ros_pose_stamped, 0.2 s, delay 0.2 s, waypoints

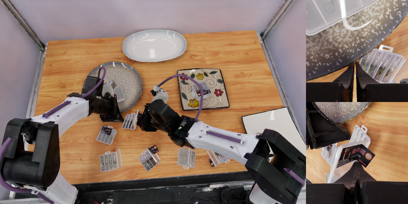R 288 89 65, 49 58 -65, 15 -79 -60, 0. L 320 170 15, 20 -46 -87, 2 -88 47, 0. Camera 50 43 795, 40 -1 -91, -2 -100 0
right_pose: {position: {x: 0.2875, y: 0.0887, z: 0.0651}, orientation: {x: -0.908, y: 0.014, z: -0.265, w: 0.325}}
right_gripper: {position: 0.0000}
left_pose: {position: {x: 0.3199, y: 0.1695, z: 0.0145}, orientation: {x: 0.966, y: 0.033, z: 0.096, w: 0.239}}
left_gripper: {position: 0.0000}

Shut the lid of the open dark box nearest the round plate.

right_pose: {position: {x: 0.2893, y: 0.0941, z: 0.0527}, orientation: {x: -0.915, y: 0.016, z: -0.259, w: 0.310}}
left_pose: {position: {x: 0.3164, y: 0.1751, z: 0.0083}, orientation: {x: 0.969, y: 0.028, z: 0.092, w: 0.229}}
